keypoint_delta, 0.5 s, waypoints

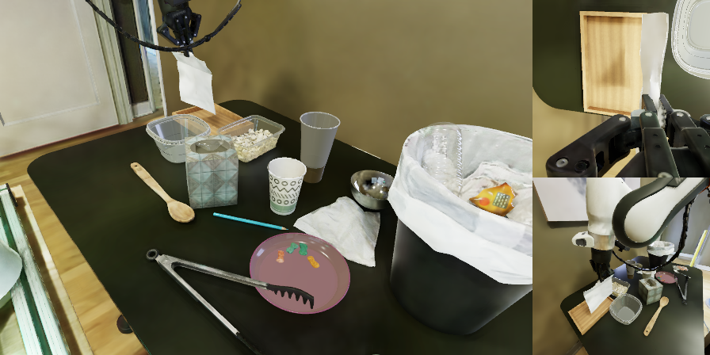R -207 240 955, 17 97 17, -68 25 -69, 9. Camera 504, 3 57 82, 100 -5 0

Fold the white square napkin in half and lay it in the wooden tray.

R494491510499501495510497508
